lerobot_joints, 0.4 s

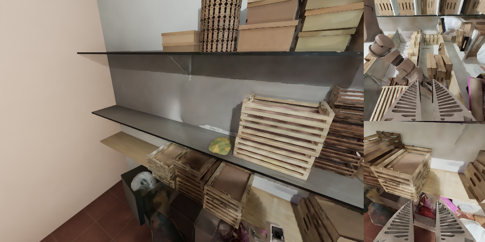R joints -91 4 2 -133 9 -40 -17, 424 -302 239, 73 -22 -65, -29 -96 0, 54. L joints 53 36 45 -74 100 -36 57, 263 -85 274, 13 -99 4, 1 -3 -100, 29. Base. Head 0 24. Camera 52 26 935, 91 0 -41, 0 -100 0
{"right_j1.pos": -91.0, "right_j2.pos": 3.9, "right_j3.pos": 2.0, "right_j4.pos": -132.6, "right_j5.pos": 9.1, "right_j6.pos": -40.3, "right_j7.pos": -16.9, "right_grip.pos": 45, "left_j1.pos": 52.7, "left_j2.pos": 36.2, "left_j3.pos": 44.7, "left_j4.pos": -74.2, "left_j5.pos": 99.7, "left_j6.pos": -36.5, "left_j7.pos": 56.7, "left_grip.pos": 24, "forward.pos": 0.0, "left.pos": 0.0, "turn_left.pos": 0.0, "pan.pos": 0.0, "tilt.pos": 24.3}

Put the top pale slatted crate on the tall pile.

{"right_j1.pos": -91.0, "right_j2.pos": 3.9, "right_j3.pos": 2.0, "right_j4.pos": -132.6, "right_j5.pos": 9.1, "right_j6.pos": -40.3, "right_j7.pos": -16.9, "right_grip.pos": 45, "left_j1.pos": 52.7, "left_j2.pos": 36.2, "left_j3.pos": 44.7, "left_j4.pos": -74.2, "left_j5.pos": 99.7, "left_j6.pos": -36.5, "left_j7.pos": 56.7, "left_grip.pos": 24, "forward.pos": 16.5, "left.pos": -10.8, "turn_left.pos": 2.0, "pan.pos": 0.0, "tilt.pos": 24.3}
